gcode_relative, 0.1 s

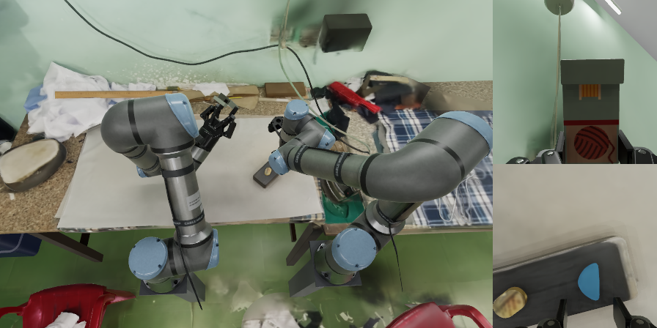R 416 -164 64, -1 0 -100, 48 -88 0, 46. L 467 55 343, 60 -62 51, -72 -69 1, 48. Camera -186 36 1078, 50 -3 -87, -4 -100 1

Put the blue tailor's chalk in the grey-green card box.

T1 G91 G1 X0.1 Y0.2 Z-1.6 A0.0 B0.0 C0.0 S46.3
T2 G91 G1 X0.0 Y0.0 Z0.0 A0.0 B0.0 C0.0 S7.5
